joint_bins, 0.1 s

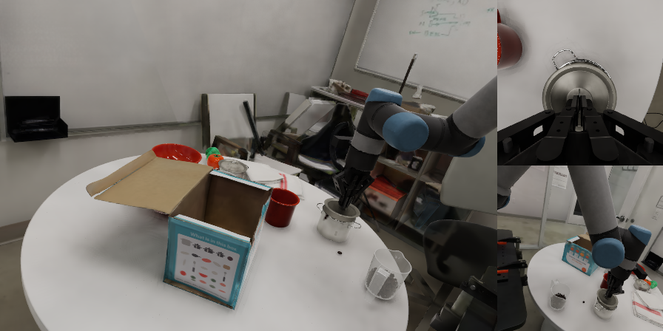R joints -221 -50 106 -146 -90 -17, 534 -294 113, 0 -1 -100, -41 -91 1, 3. Camera 237 520 506, 57 -71 -40, -70 -68 22

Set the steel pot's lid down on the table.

130 127 130 127 128 128 0
